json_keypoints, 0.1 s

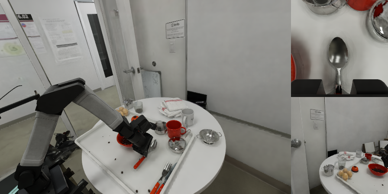R 392 -142 24, 46 3 -89, 9 -100 1, 10. Camera 135 -518 575, 59 68 -44, 69 -70 -15
{"arm": {"points": [337.1, -146.1, 130.6, 391.1, -127.0, 24.0, 393.9, -157.2, 24.4]}}

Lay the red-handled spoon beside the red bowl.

{"arm": {"points": [343.2, -146.8, 123.6, 401.6, -129.4, 19.7, 404.0, -149.2, 19.6]}}
